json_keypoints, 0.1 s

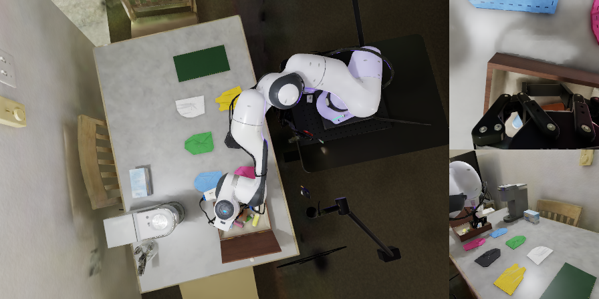R 568 358 19, -9 10 -99, -99 -15 7, 59. Camera 574 223 1414, -2 -10 -99, -97 23 0
{"arm": {"points": [578.6, 347.1, 137.6, 607.3, 364.6, 15.7, 529.2, 352.4, 21.4]}}

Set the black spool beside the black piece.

{"arm": {"points": [576.7, 346.8, 138.6, 584.9, 360.6, 18.1, 546.6, 354.6, 21.0]}}
